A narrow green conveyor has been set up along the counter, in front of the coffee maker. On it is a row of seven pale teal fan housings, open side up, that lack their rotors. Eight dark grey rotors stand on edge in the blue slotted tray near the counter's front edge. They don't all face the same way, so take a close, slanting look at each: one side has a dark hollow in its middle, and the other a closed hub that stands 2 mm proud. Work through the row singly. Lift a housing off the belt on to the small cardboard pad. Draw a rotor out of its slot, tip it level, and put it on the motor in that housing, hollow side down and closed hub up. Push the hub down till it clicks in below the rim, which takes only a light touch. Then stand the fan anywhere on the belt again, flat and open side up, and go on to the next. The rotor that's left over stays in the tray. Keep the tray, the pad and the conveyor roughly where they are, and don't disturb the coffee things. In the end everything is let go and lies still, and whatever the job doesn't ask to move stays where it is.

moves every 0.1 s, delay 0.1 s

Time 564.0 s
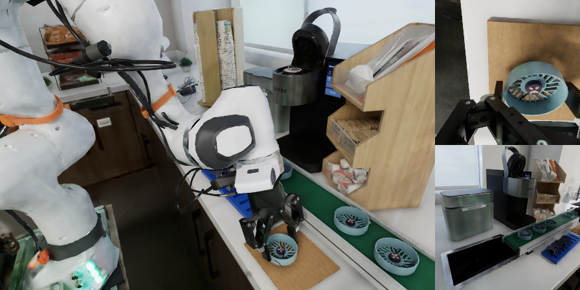C529 R522619342517594472588499548067e428478357

R509502494
R509502494
R509502494
R507502495
R505502497
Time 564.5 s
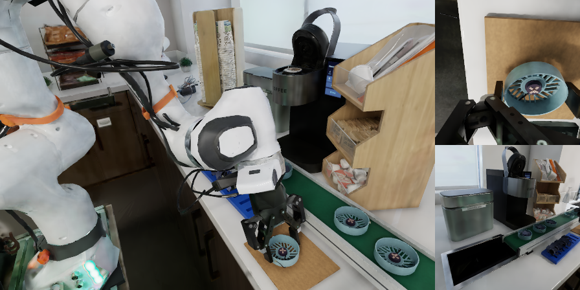C529 R523620342518594471588498548067e429478356

R502501498
hold
hold
R498498499
R498498499
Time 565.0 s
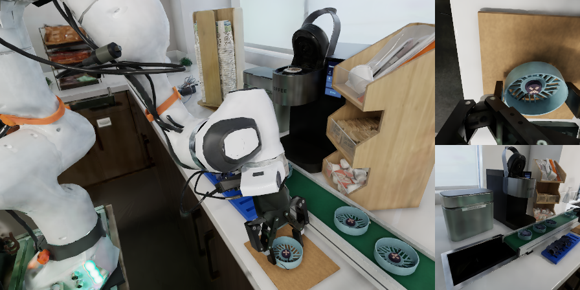C529 R525620341518594471588499548067e431479356

R498498499
R498498499
R498498499
R499498500
R499498500
R499498500
R499498500
R499499500499500501514
R498501501499500502513
R498502501500500501513
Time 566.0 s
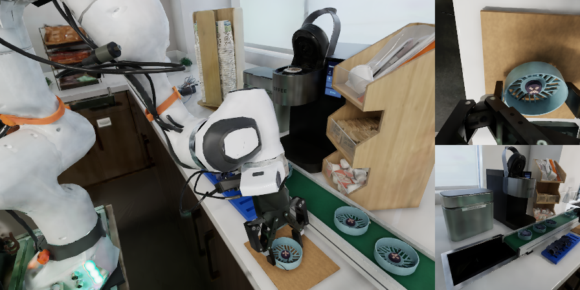C529 R524620340517594470588500548070e431479356

R499502502500499501506
R500502502
R500502502
R500496502
R500490502
R500473503
R500457504
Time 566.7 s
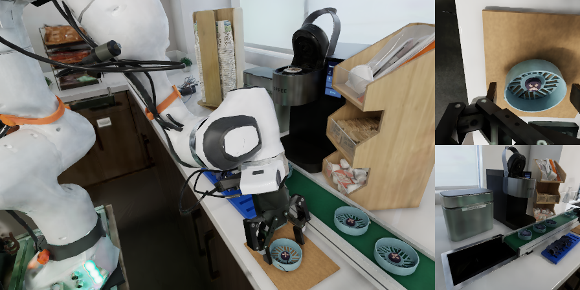C529 R524619340516594469588500548080e429479357

R494457517500499500500
R487463529499499499500
R475478551498499499500
R465491566497499499500
R459498576497500498500
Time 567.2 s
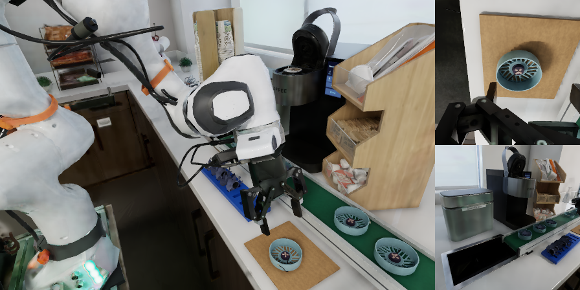C529 R523606350518593467587501549080e418476362

R457500579497501497500
R458499578496502497500
R459498577496502497500
R461498575497502497500
R464499574497502497500
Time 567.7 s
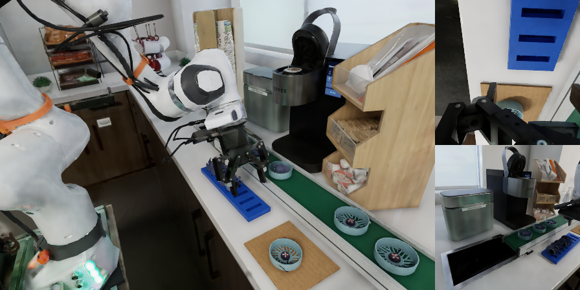C529 R509606381521590461587501549080e409475369

R472503559498502498500e503501505
R480506546
R490516528
R497527516502502502500
R501534509502501502500
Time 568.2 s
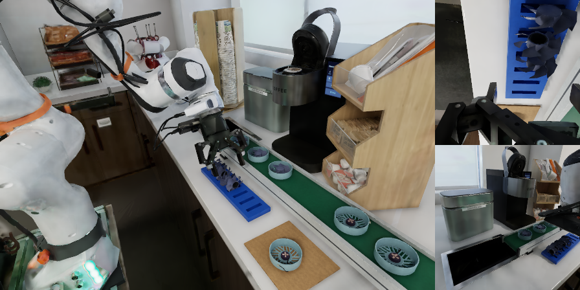C529 R499606398525587457587499549080e407476371

R503537508502501503500
R504532509503501503500
R505525511504500502500
R505517512504500502500
R505512511504500501500
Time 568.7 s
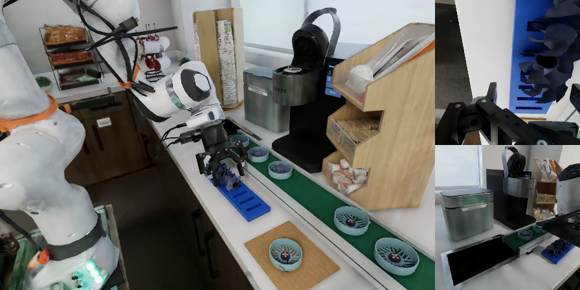C529 R499614398523586455588501548080e416476372

R504509510504500501500
R504508509504499501500
R503508509504499501500
R503508509504499501500
R503507507503500501500
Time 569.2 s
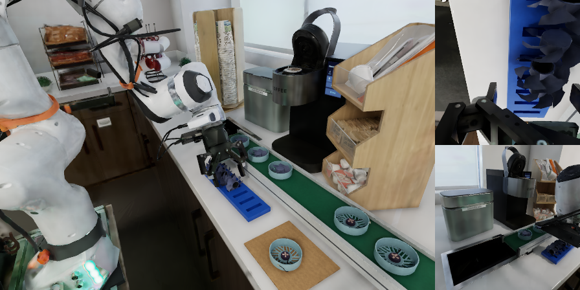C529 R499615399523587456588501548080e418477372

R502505505
R501503503
R500501502
hold
hold
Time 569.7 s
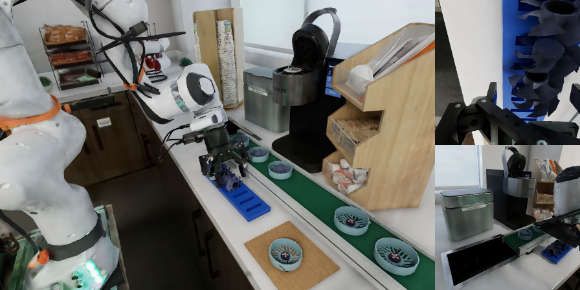C529 R500617401522588458588501548080e421477372

hold
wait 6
R500499499500500500460
R500498499500500500460
R500498499500500500460
R500498499500500500460
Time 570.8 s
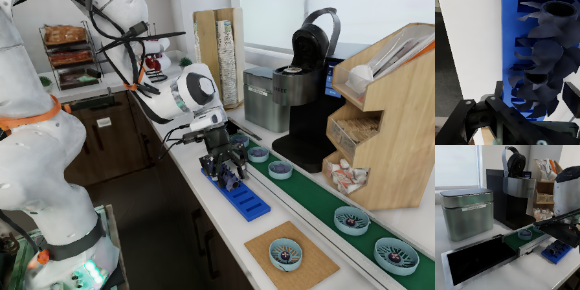C529 R500617401522588458588500548062e421477372

R500499499500500500460
R500499499500500500460
R499497499500500500460
R499494499500500500460
R499481499
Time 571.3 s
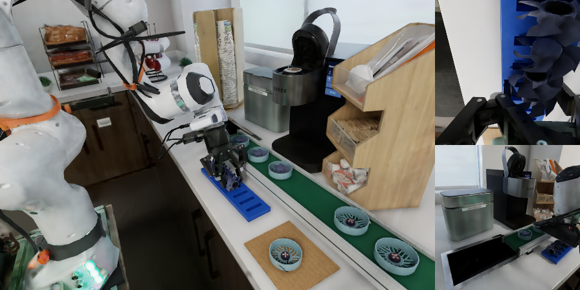C529 R500617401523588458588500548050e420477372

R499469499
R499459496501499501490
R498453494501498502490
R501464484507498505490
R504477474513498509490
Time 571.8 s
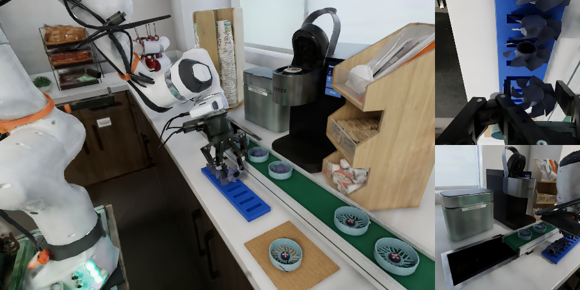C529 R502606401522589461588499547050e411476371

R509493459522498514490
R514504451530497516490
R518510446535497518490
R520513445537497518490
R522514448538497519490
